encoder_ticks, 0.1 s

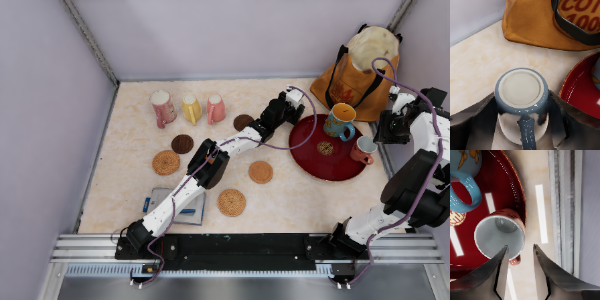R joints -32 94 75 -42 -12 -21, 333 -485 127, 49 -7 -87, -15 -99 -1, 30. L joints -46 167 142 20 0 1, 530 -241 65, 69 -71 -10, -72 -70 -1, 57. Camera -107 17 855, 49 4 -87, 1 -100 -4
1685,3120,2901,1566,1912,1813,30,1522,3945,3659,2274,2043,2061,57

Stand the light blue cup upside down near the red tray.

1687,3120,2904,1567,1912,1815,30,1534,3968,3663,2318,2045,2057,16
